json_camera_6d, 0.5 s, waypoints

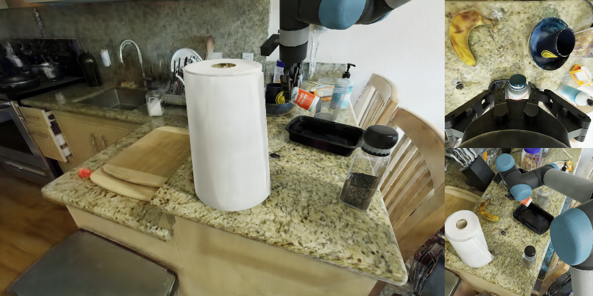R 222 -184 692, 19 69 70, 51 -68 53, 46. Camera 355, -3 -85 -52
{"arm": {"position": [0.222, -0.184, 0.692], "rotation": [-0.838, -0.262, 0.478, 0.512, -0.678, 0.527], "gripper": 0.046}}

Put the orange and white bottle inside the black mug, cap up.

{"arm": {"position": [0.204, -0.290, 0.726], "rotation": [-0.375, -0.871, 0.316, 0.904, -0.420, -0.085], "gripper": 0.006}}
